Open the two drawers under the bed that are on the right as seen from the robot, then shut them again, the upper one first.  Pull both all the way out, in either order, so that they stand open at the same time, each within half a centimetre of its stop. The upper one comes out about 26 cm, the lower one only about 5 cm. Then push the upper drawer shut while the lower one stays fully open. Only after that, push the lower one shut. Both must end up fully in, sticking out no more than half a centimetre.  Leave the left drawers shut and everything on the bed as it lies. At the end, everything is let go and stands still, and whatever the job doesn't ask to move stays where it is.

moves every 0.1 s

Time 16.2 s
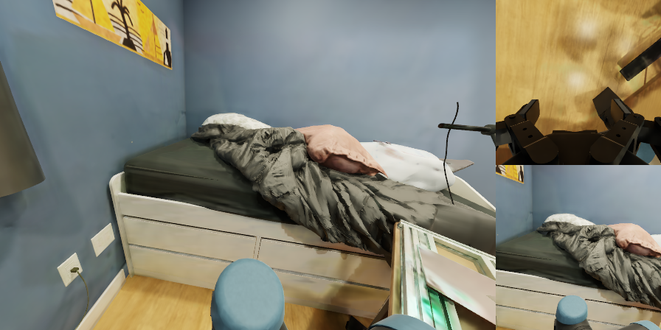C520 R505622275501600502600499509085

R498502507501501499500
R497504514503503499500
R491511532507507498500
R487516545510509497500
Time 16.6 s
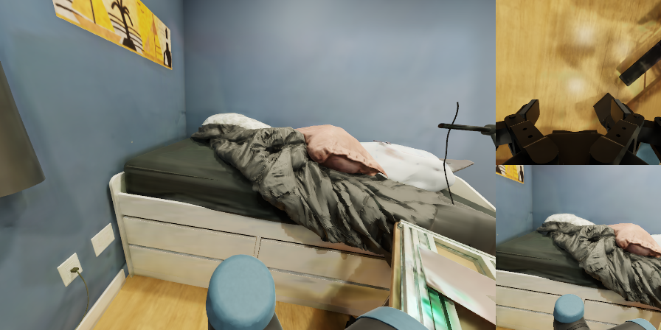C520 R504623282503600508600497503085

R481525564514514497500
R478529573516517497500
R476535579519521499500
R476536578520522499500
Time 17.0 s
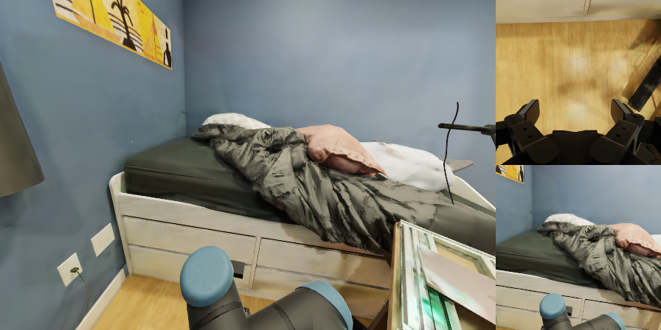C520 R496633309509596528598496480085

R478538578522524502500
R480539578523525503500
R485542578526528507500
R488544577527530509500
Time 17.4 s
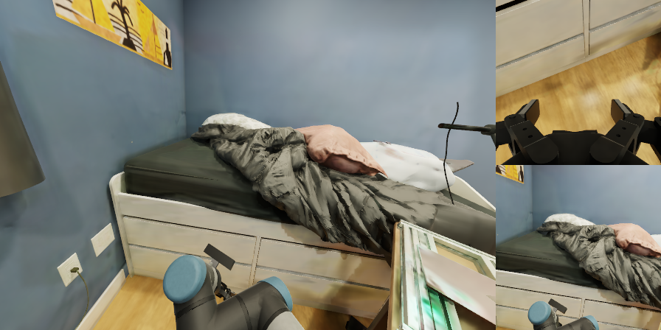C520 R489646338517583552586513451085

R497545573529531512500
R502545568529531514500
R513546559530530516500
R519546554530529517500
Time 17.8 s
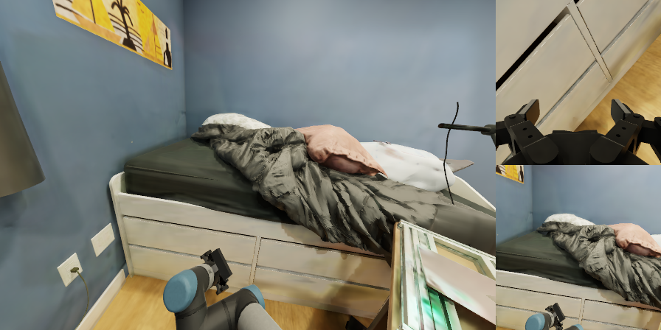C520 R491660363528563572557550434085

R531547546531528517500
R538548541531528517500
R549552533532527517500
R556555529532526518500
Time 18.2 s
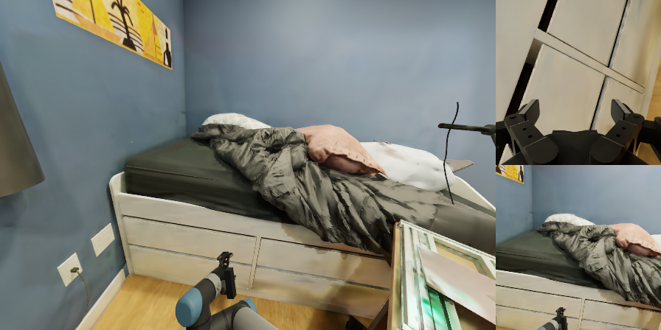C520 R505677378544539581521583449085

R562559524531523515500
R564560521529520513500
R556556516523514507500
R548549513517510504500
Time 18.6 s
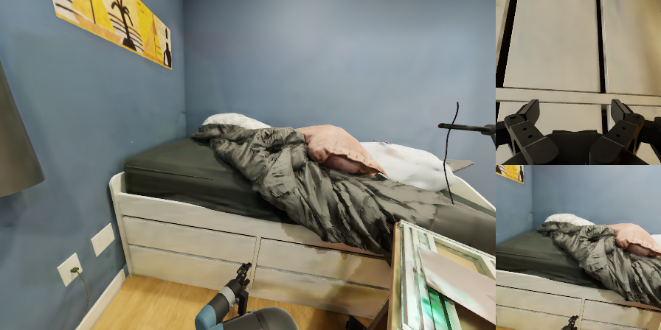C520 R526697385558518579499598479085

R531534509509505500500
R521525506506503500500
R509512502
R505507501
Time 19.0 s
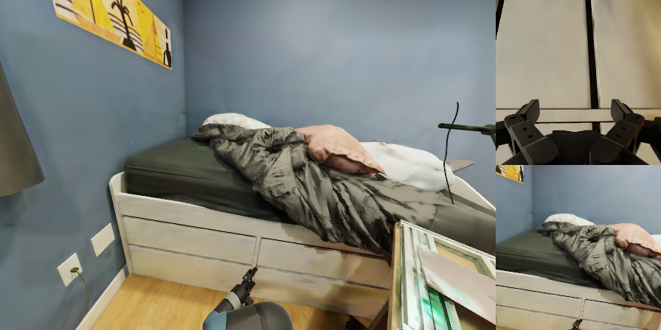C520 R533704387561511578498599487085

R502503500
R501502500
R501502500
R501502500
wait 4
R501507502
R503514503499500499500
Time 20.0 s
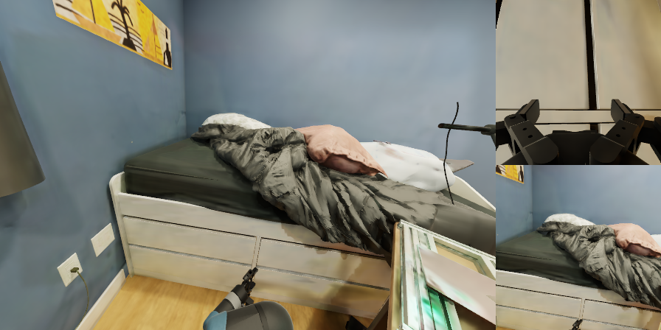C520 R533706387561512578498599486085

R507531509498500500500
R510544513
R517553525498500501500
R522553533
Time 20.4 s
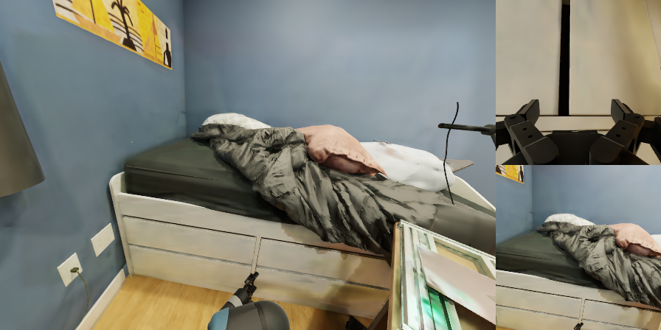C520 R538722393561514578498599484085

R523534537
R521517534499500500500
R514502524
R510503516
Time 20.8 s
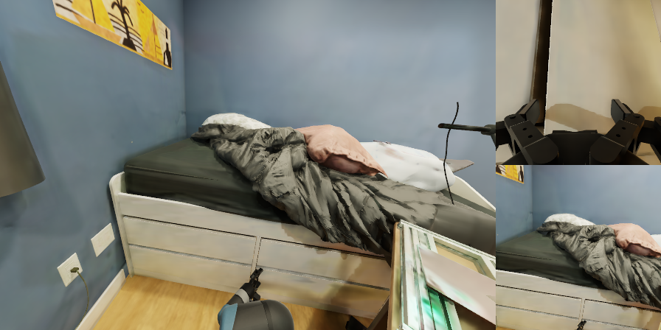C520 R545728404561515578498598482085

R504503508
R503503506
R501505503
R501507502
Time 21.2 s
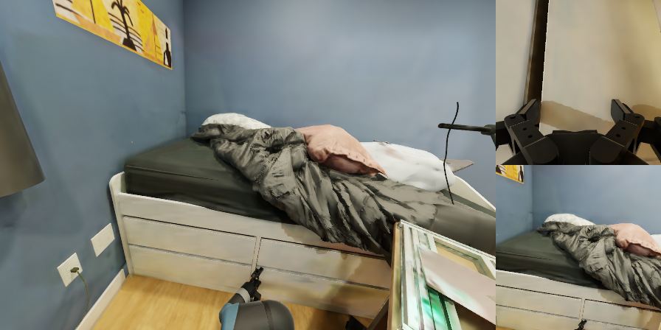C520 R546730406561515578498598483085

R500508500
R500509499
R500510499
R500511498
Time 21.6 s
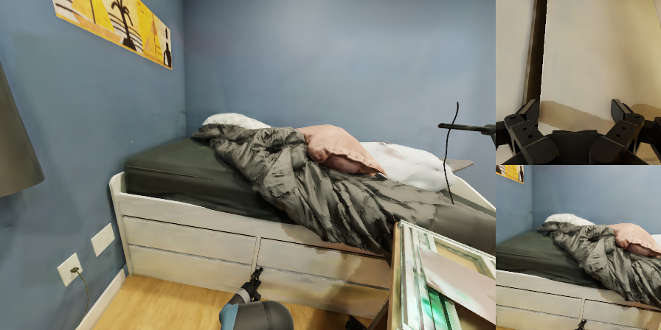C520 R546730406561514578498599484085

R500511497
R500512496
R500512495
R500512494
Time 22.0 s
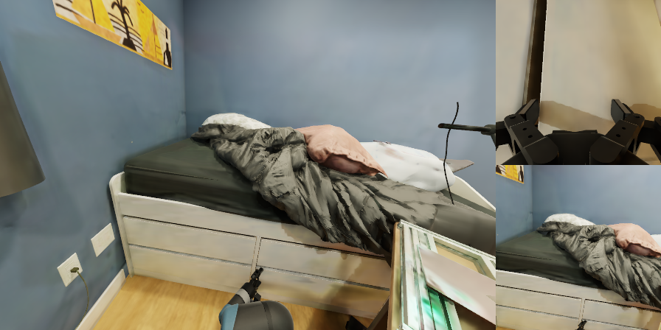C520 R546730405561513578498599485085

R500512494
R500512493
R500512493
R500512493
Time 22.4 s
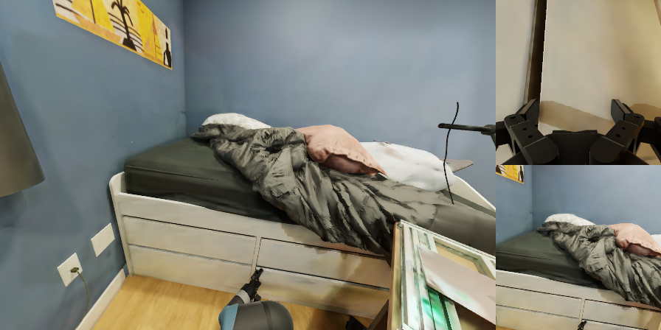C520 R546730404561513578498599485085

R500512493
R500511493
R500510491
R500508491
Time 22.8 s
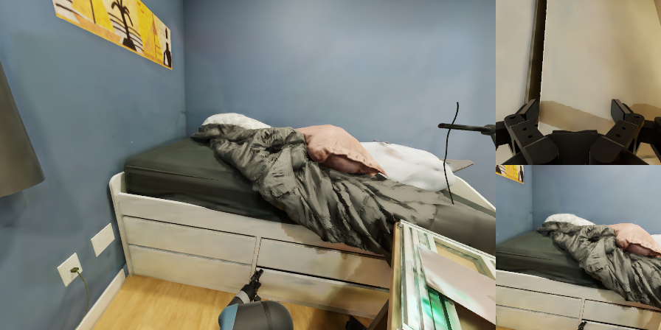C520 R545730403561513578498599485085

R500508488
R499508487
R499508485
R499508485
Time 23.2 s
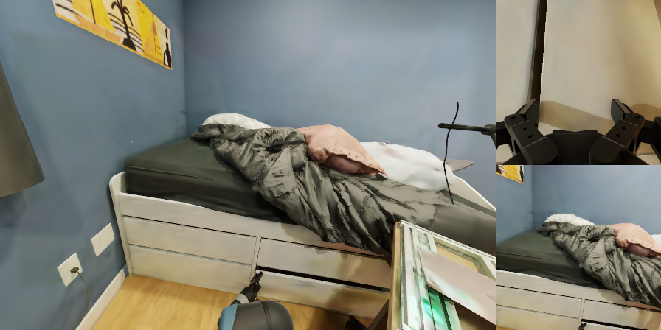C520 R545730399561514578498599485085

R499508485
R499507486
R499507487
R500507488
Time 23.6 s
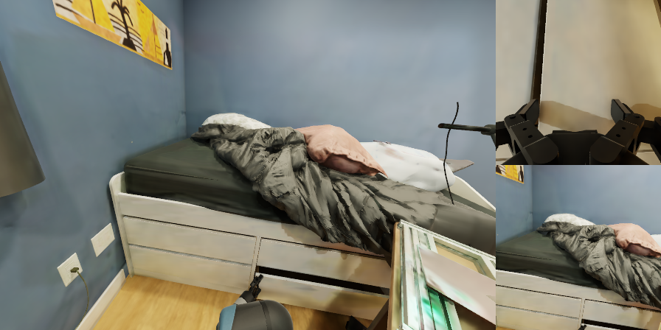C520 R545730395561514578498599484085

R500506491
R500505493
R500500496
R500496497
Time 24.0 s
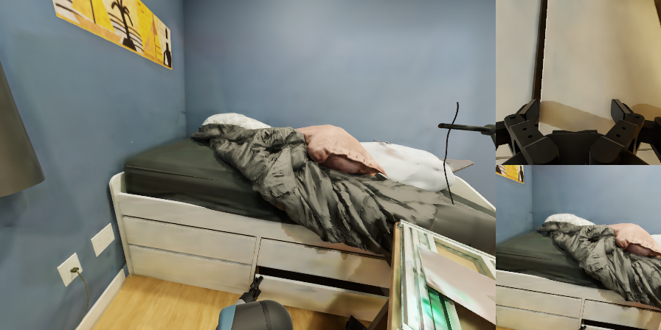C520 R544730393561514578498599483085

R501496498
R500498499
hold
R499498500
R499498500
R499498500
R499498500
R500498500
R500498500
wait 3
R499493500
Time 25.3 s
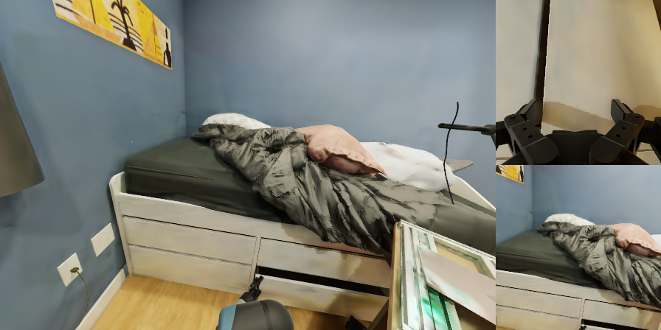C520 R545729393561515578498598482085

R499487500
R497470499500502500500
R496458498500503499500
R493437498500505499500
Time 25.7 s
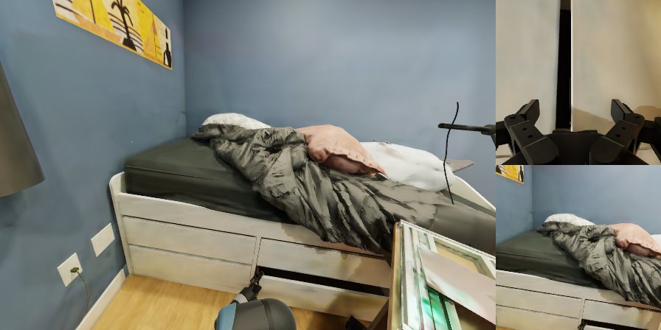C520 R544717392563515576498598482085

R492427499500505499500
R490418501500505499500
R489418502500505499500
R495425511500505499500
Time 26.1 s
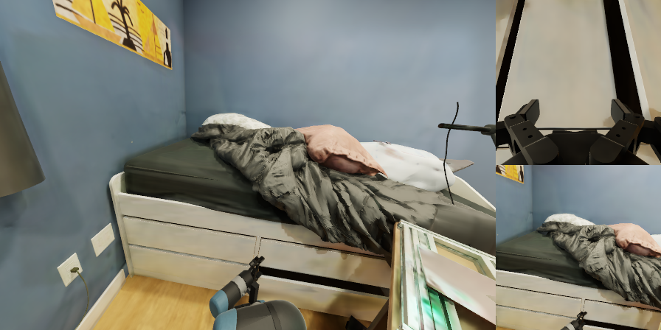C520 R540689393568514572498598482085

R501434520500504500500
R510460528
R515480529
R514498522
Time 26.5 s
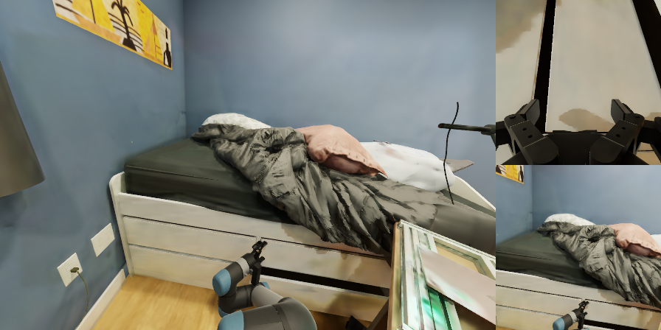C520 R543675402570514570498598483085

R510502516
R505506509
R505506507
R503509504
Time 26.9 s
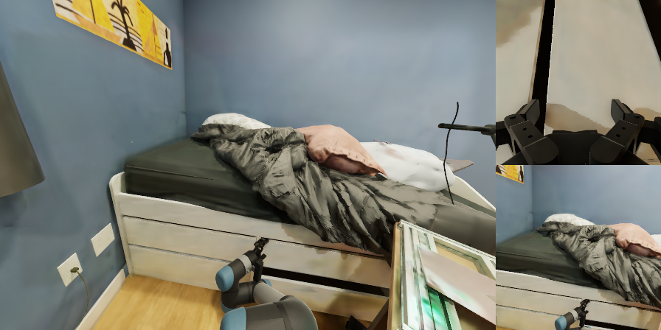C520 R545675405570514570498599483085

R502511503
R501512503
R501510502
R501509502
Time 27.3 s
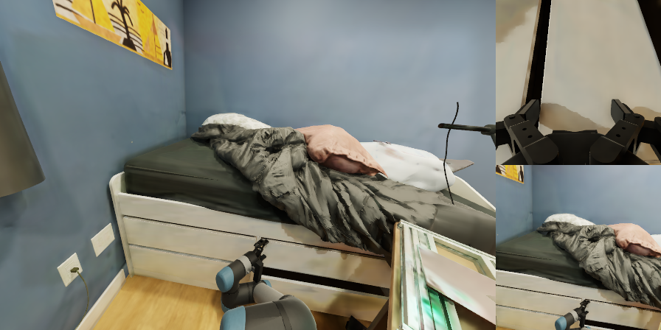C520 R545677405570513570498599484085

R501510501
R501510500
R501511499
R501511498
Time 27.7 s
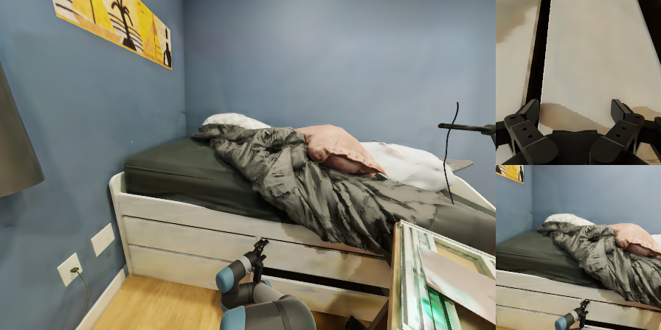C520 R545677405570513570497599484085

R501511498
R501511497
R501511497
R501511496
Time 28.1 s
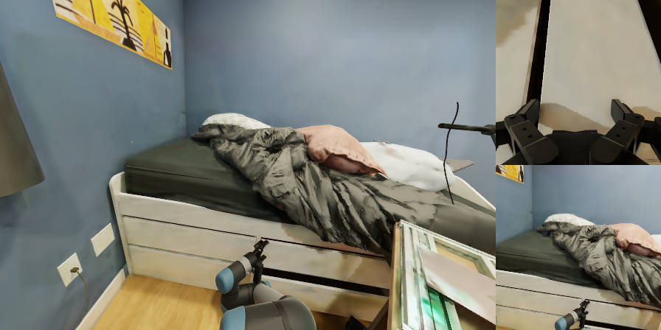C520 R545677404570513571497599485085

R501511496
R501510495
R501510495
R501509494
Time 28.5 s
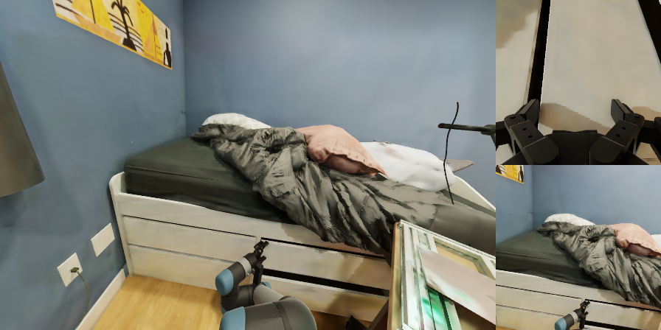C520 R545677403570513571497599485085

R501507493
R500507492
R500507491
R500506490
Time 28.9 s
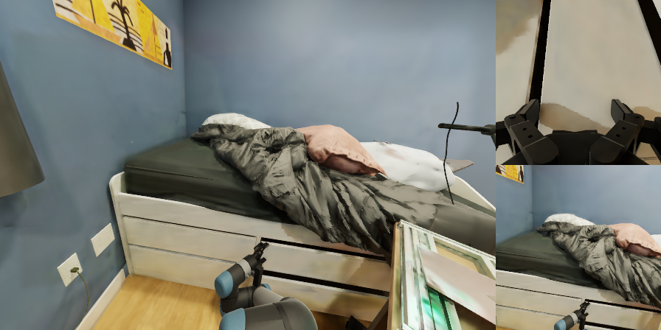C520 R545677400570513570497599484085

R501505489
R501500492
R501496496
R501497499
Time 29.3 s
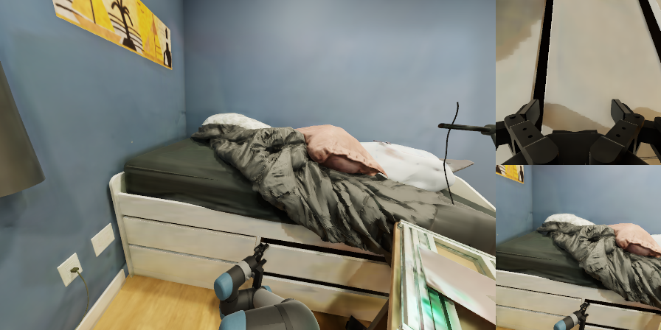C520 R545675398570514570498599483085

hold
R501502500
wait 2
R501501504495504499500
R501500508491507499500
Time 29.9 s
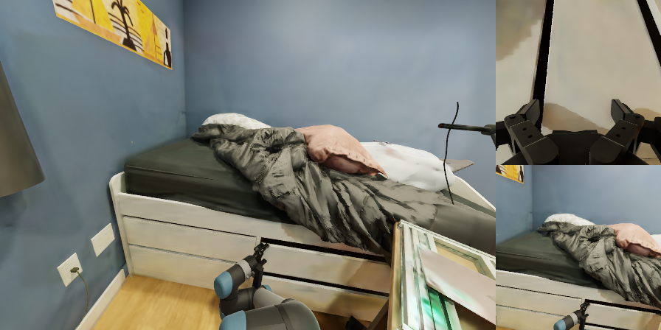C520 R545676399572516568498598479085

R501499509485510498500
R500497507484509499500
R499498503485507499500
R498499501488506499500
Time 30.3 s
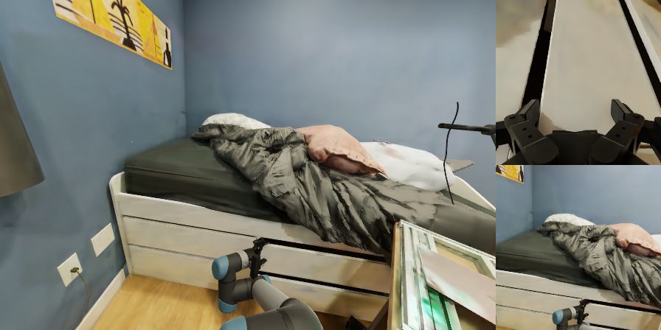C520 R546676400579527555496592461085

R498503499493503499500
R498505499
R498505497
R498505496
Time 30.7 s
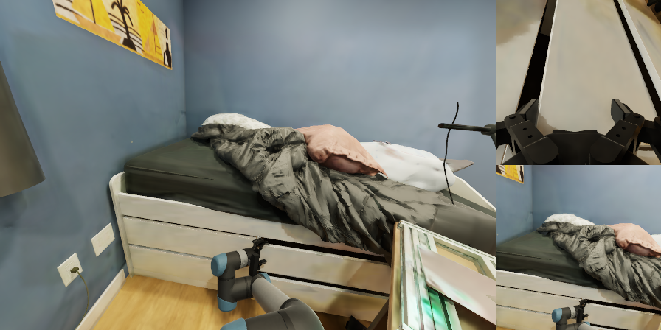C520 R545677400580528553496591458085

R497505491
R497505487
R496505477
R495504471
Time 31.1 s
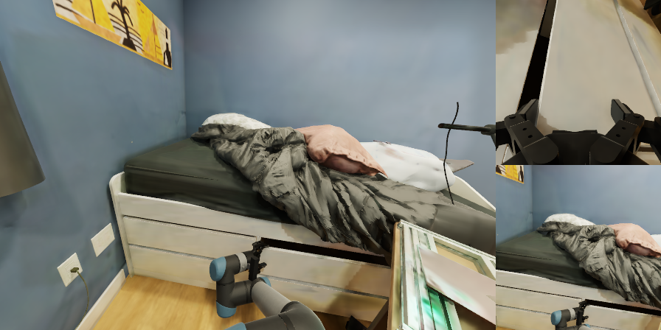C520 R545677394580528553496591458085

R495504460
R494504455
R494504449
R494504448
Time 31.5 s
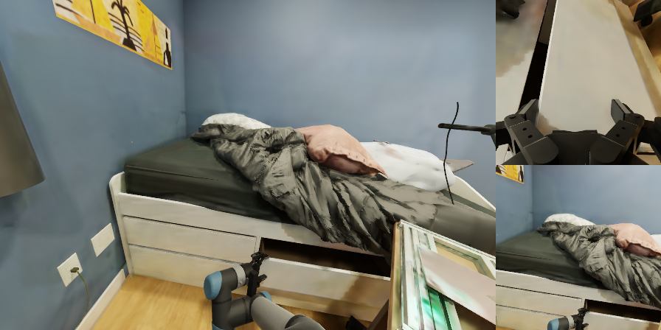C520 R543677377580528553496591458085

R493504447
R494504447
R494504448
R494504449
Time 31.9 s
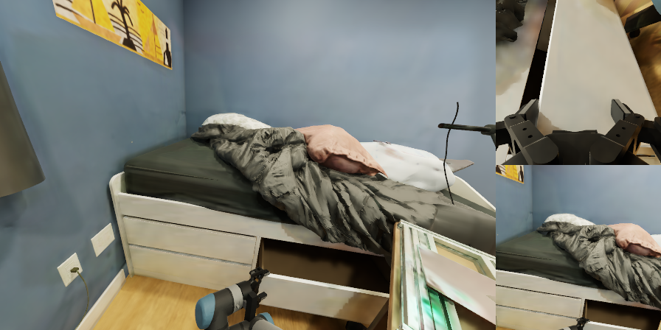C520 R541677358580528553496591458085

R495504456
R495504463
R496504473
R497504479
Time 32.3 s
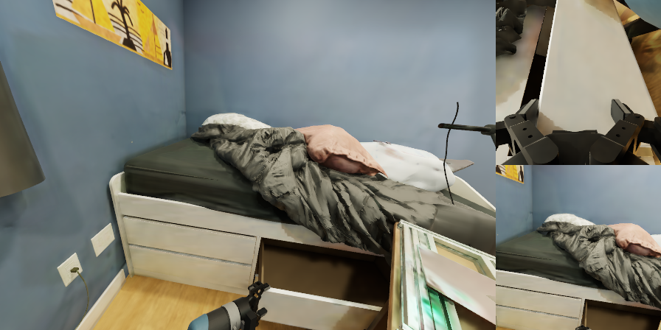C520 R540676346580528553496591458085

R498504488
R498504492
R498496497
R499488498
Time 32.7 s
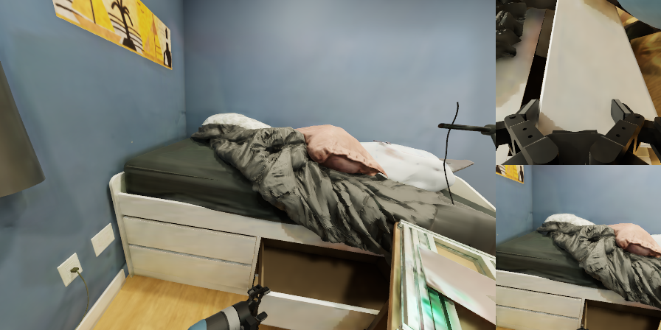C520 R540675343580528553496590457085

R499489499
R499495500
hold
hold
R498497488507497501500
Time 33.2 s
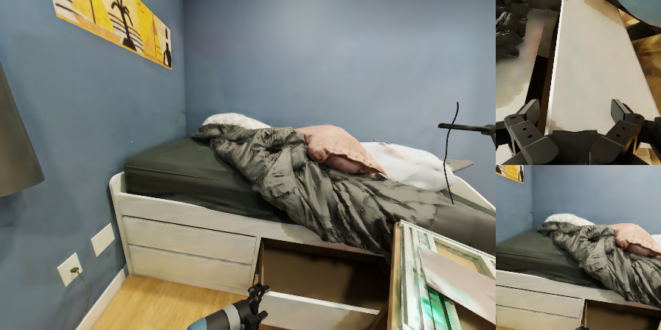C520 R539673342580528553496591458085

R496493475514493502500
R497497473518491502460
R498503480516492501460
R500510492511495500460
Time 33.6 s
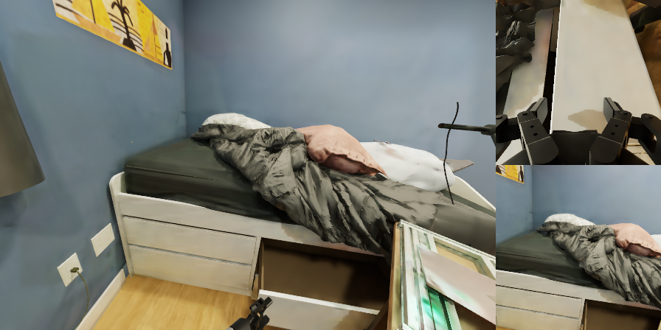C520 R539673334574518565497597476059

R499511498506497500460
R500508505502499500460
R500505507500500500460
R501502510500500500473
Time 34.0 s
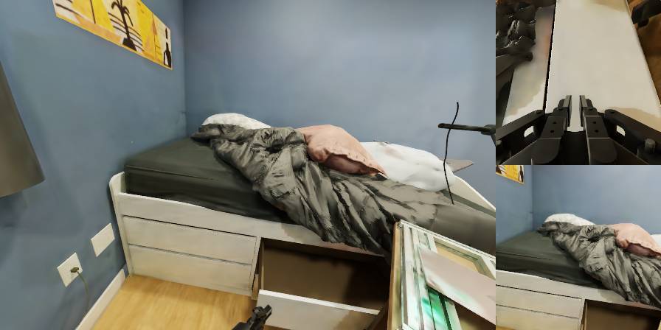C520 R539675335573516567498598479007

R501501512500500500489
R501501513
R501501513
R501501519
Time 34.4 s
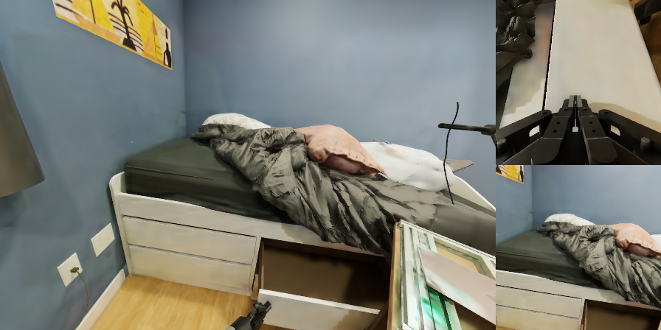C520 R539675340573516567498598480001

R502501524
R503501534
R504501540
R505501551
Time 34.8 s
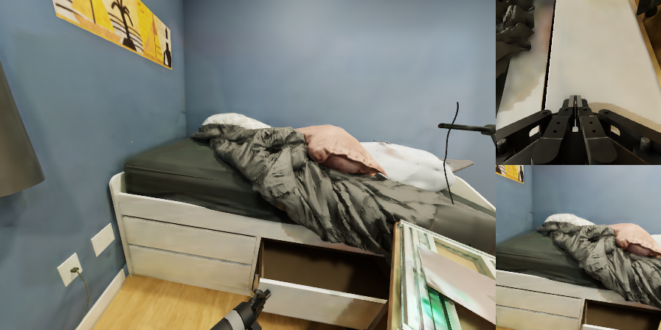C520 R540675351573516567498598480001

R505501556
R506501560
R506501560
R506501560
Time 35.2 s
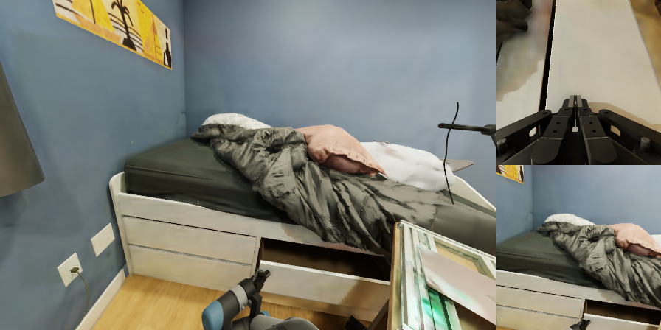C520 R542675372573516567498598480001

R505501560
R505501555
R505501551
R505502542
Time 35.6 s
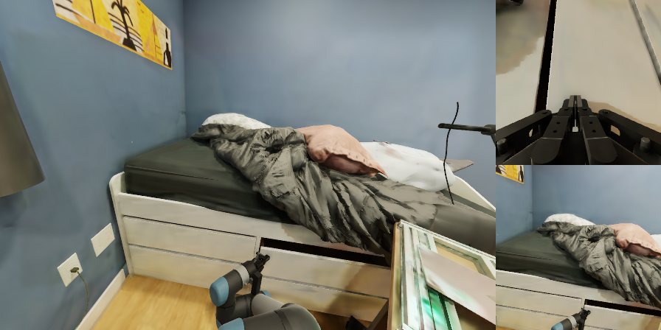C520 R544675391573516567498598480001

R504502537
R503502527
R502501521
R502501513
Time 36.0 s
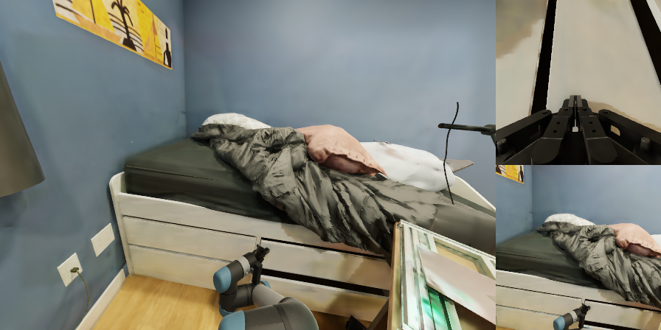C520 R545675401573516567498598480001

R502502510
R501502506
R501502505
R501502500
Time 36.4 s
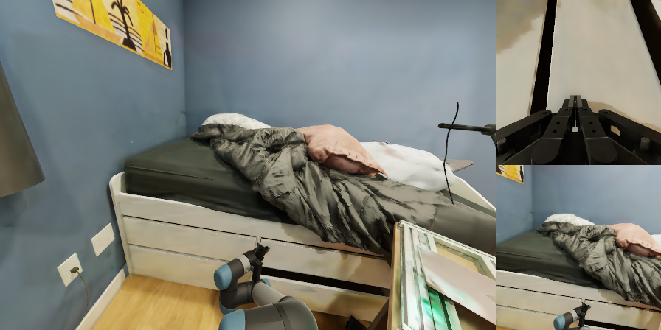C520 R545675402573516567498598480001

R500502496
R500502496
hold
hold
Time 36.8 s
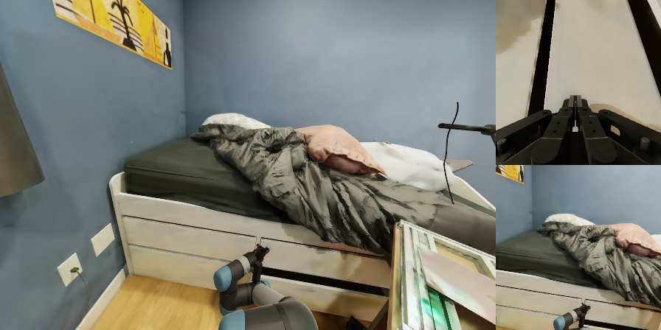C520 R545676401573516567498598479001

hold
R500501495
R499504490
R498512475
R496519465
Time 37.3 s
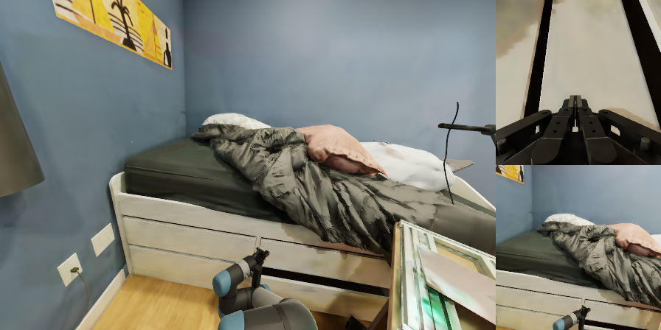C520 R545679396573516567498598479001

R496537459500498500499
R496551461500496501499
R498566471500494501499
R498572480500493501499
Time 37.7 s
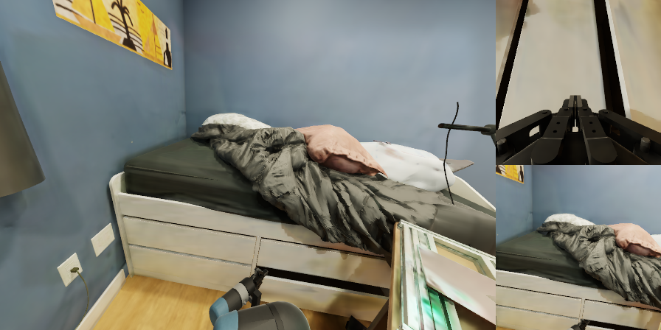C520 R544697384569516570498598480001

R499576491500493501499
R500577494499493501499
R502564506499495501499
R503552514499495501499
